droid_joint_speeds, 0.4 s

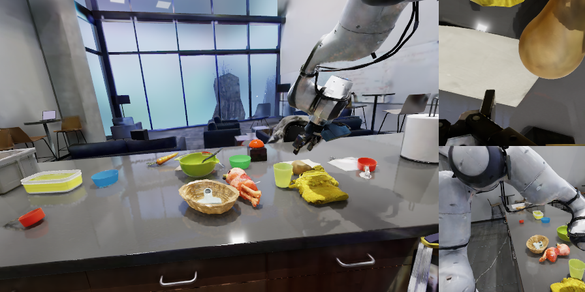R joints -12 14 -28 -126 48 157 -66, 490 -408 106, 43 -11 -90, 24 97 -1, 84. Camera 107 413 387, 74 -62 -26, -66 -75 -7

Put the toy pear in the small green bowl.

[-0.14, 0.21, 0.26, 0.06, 0.74, 0.21, -0.50, 0.00]
